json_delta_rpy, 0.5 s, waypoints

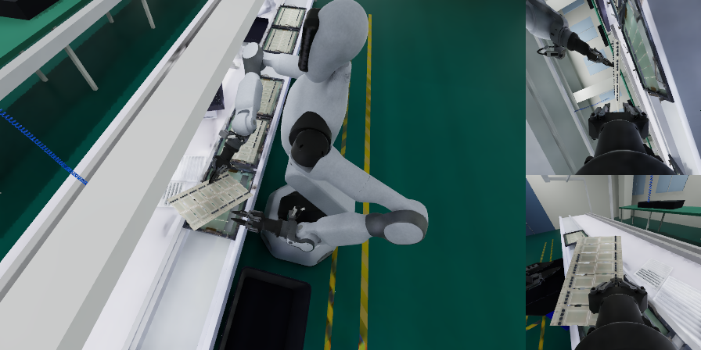R 379 220 128, 37 72 -59, 87 -50 -6, 7. L 224 359 156, 100 0 6, 6 35 -93, 38. Camera 22 701 1052, 13 -52 -84, -97 -24 0

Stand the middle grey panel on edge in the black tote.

{"right": {"position": {"x": -0.8, "y": 4.4, "z": 9.4}, "rotation": {"roll": 1.2, "pitch": -0.2, "yaw": 0.1}, "grip": 0.00}, "left": {"position": {"x": -0.2, "y": 0.0, "z": -0.1}}}
